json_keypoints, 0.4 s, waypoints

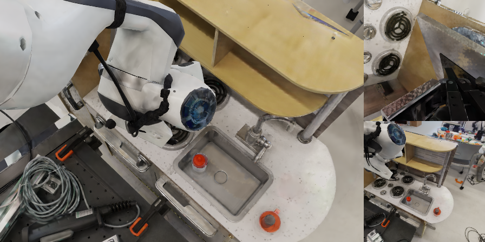R 501 114 314, 10 72 -69, -42 66 62, 0. Camera 267 -284 1062, 29 29 -91, 71 -71 0
{"arm": {"points": [489.1, 28.0, 396.8, 505.6, 107.4, 307.8, 497.2, 120.6, 320.2]}}

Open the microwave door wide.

{"arm": {"points": [452.4, 89.7, 402.9, 477.3, 167.6, 314.4, 465.4, 180.6, 324.9]}}
